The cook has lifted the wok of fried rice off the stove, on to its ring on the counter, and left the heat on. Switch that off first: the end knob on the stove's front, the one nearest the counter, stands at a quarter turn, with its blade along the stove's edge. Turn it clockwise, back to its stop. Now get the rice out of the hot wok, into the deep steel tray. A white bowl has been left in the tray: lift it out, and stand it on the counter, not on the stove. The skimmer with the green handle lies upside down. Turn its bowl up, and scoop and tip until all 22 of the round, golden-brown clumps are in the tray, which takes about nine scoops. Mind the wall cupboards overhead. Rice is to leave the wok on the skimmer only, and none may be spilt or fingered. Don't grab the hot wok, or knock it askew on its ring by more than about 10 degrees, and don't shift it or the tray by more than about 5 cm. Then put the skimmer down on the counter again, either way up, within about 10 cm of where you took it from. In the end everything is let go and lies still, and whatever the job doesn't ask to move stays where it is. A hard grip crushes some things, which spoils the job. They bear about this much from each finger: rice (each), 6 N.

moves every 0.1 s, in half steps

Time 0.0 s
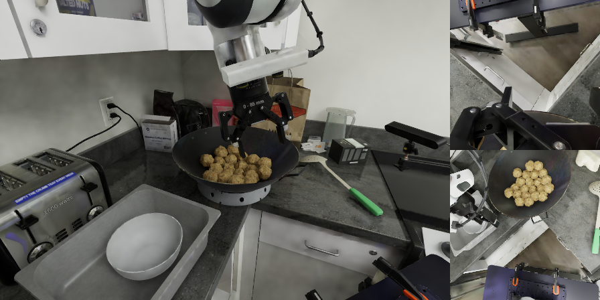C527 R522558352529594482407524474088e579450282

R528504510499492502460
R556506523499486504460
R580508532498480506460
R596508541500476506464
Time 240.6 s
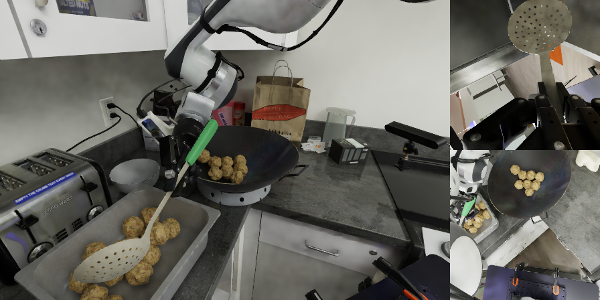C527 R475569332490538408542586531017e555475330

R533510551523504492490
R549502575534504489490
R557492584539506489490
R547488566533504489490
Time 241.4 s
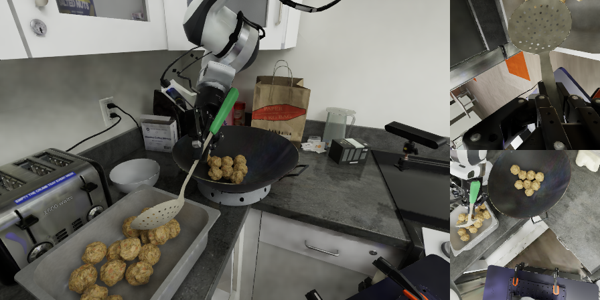C527 R488561354486564424548571552017e563465321

R569414612547514497490
R568414614549514498490
R563434604543512496490
R558452592539510495490
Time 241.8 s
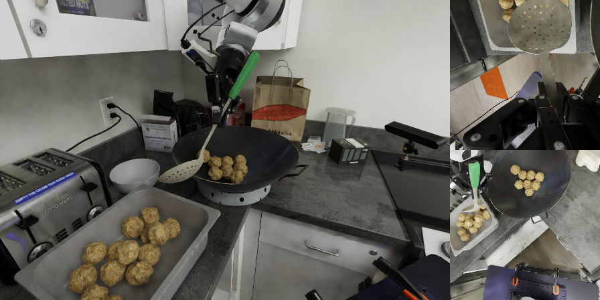C527 R496548369481577440551560561017e569459314

R547474574531506493490
R550502571526504489490
R556522573523502486490
R559534576523502486490
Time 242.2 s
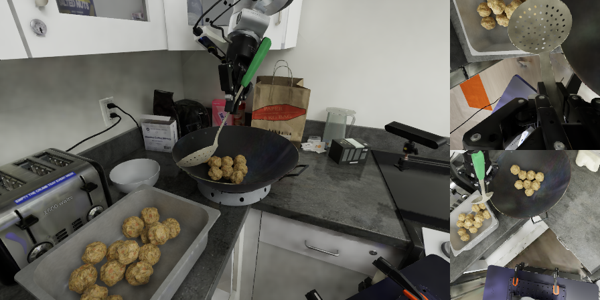C527 R505544380482586453555548568017e572457310

R563546575522502483490
R566554574520500483490
R566558572518500482490
R566562572518498482490
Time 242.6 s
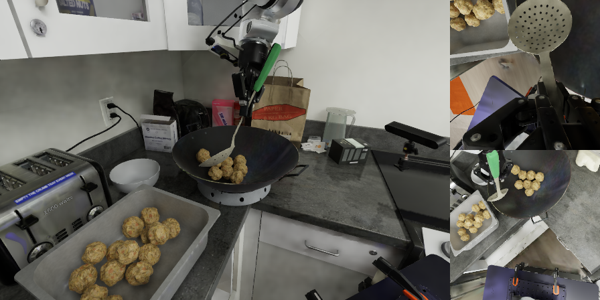C527 R515549389488591461560538570017e573457311

R566564574518498480490
R566562574516496480490
R566560572517496478490
R568558572517494478490
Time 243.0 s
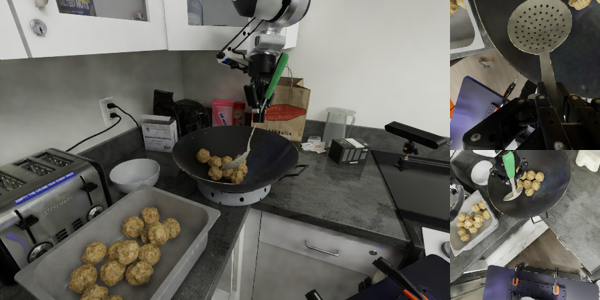C527 R525556397497595468563527573017e573458313

R571556571519494478490
R571558569519494478490e482516524
R572562567519494478490e482516524
R560556559516494480490
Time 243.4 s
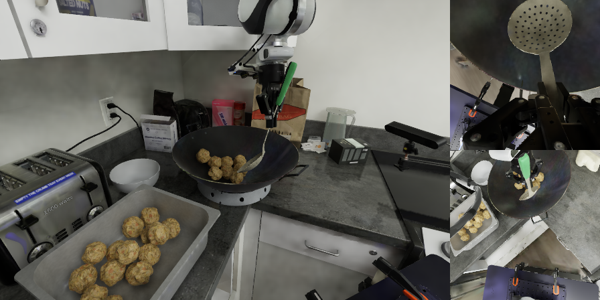C527 R537563405506597476565515575017e572459315

R542560548511492483490
R526562539510492486490
R514566531508492488490
R507570525507494492490
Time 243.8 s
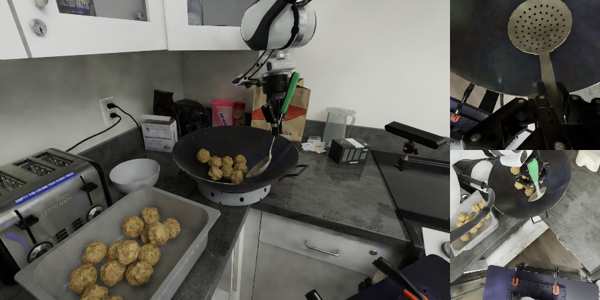C527 R542570408511597479564509576017e571460317

R492560527506496495490
R480550532506500502490
R471538533507502506490
R465532533505504510490
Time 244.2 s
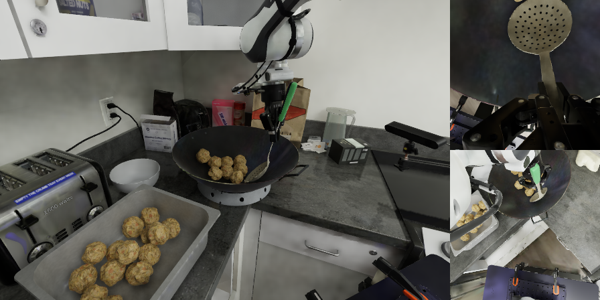C527 R540576409509598481565509576017e570461319

R462528530507504512490
R462528530508504515490
R462530530509502517490
R459530532510502522490
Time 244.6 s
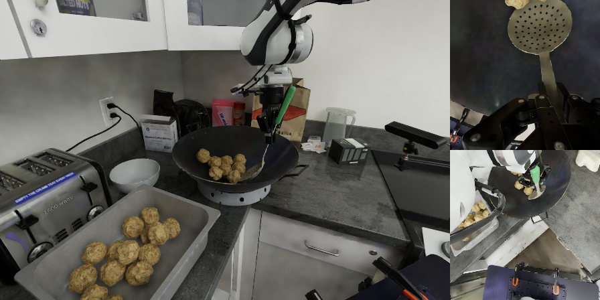C527 R538579411504598482566511574017e570462320

R460528530512500522490
R455524533513500525490
R451520531517498526490
R448516526517498526490
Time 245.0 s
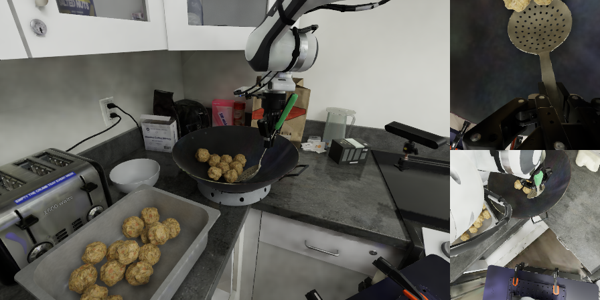C527 R537583412496599485566514573017e571462320

R453510524517498522490
R458504517517498522490
R461504511517496522490
R464504508517496522490
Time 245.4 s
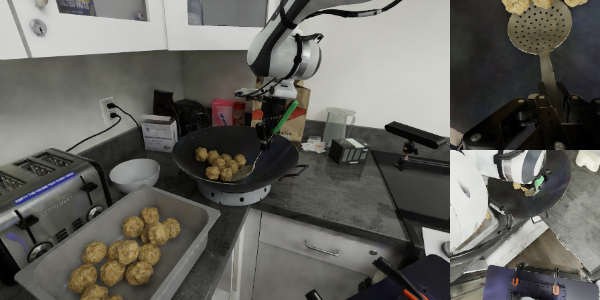C527 R534586412487599490565516574017e572461319

R468498509514496517490
R467492511511496512490
R467488513510496509490
R467488513508496509490
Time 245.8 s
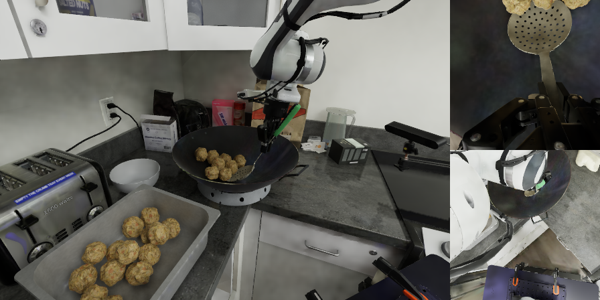C527 R534587412484598493564516575017e572461318

R466486515508498509490
R468486516506498508490
R473486515507498506490
R482488511505498504490
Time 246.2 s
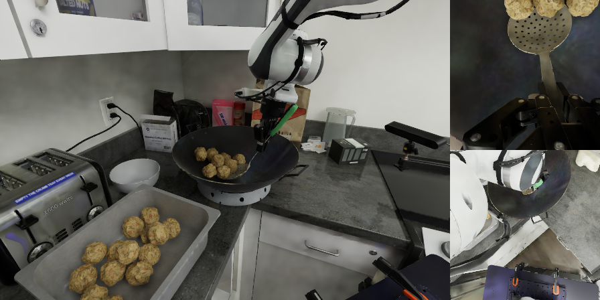C527 R530586412481598495563516576017e573461318

R495492511
R504498507
R507502506
R505504504
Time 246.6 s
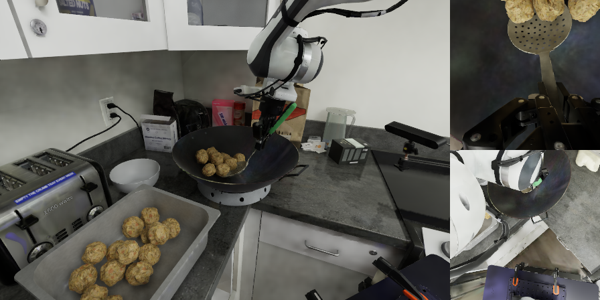C527 R529585413480598496563515576017e573460318

R505504504
R505504504
R503504503
R503504503
R503504503
R496516505497500510490
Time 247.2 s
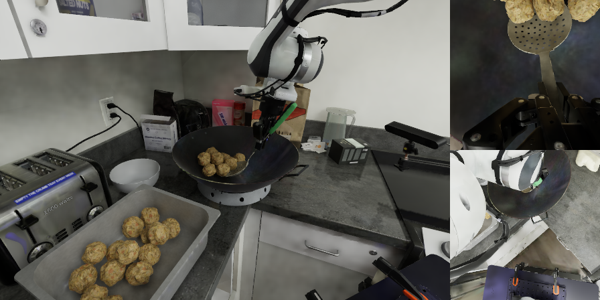C527 R529585413480598496563516576017e573460318

R488528507496500520490
R480536511498502529490
R473536515501500532490
R466530515507500533490
